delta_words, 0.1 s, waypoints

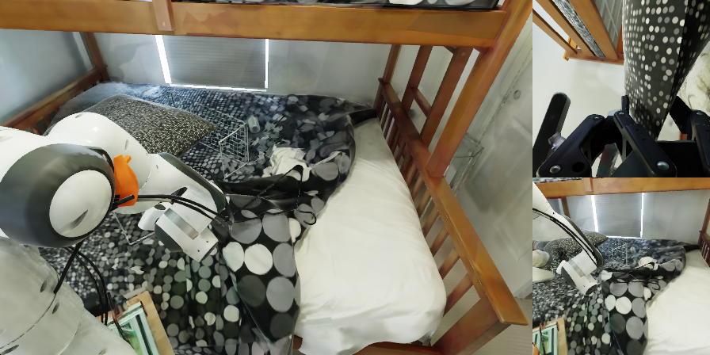R -414 534 631, -77 -26 58, -18 96 20, 47. Camera 906, 0 65 76, 100 0 0

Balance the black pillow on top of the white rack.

R right 1 down 15 cw 1 close 39
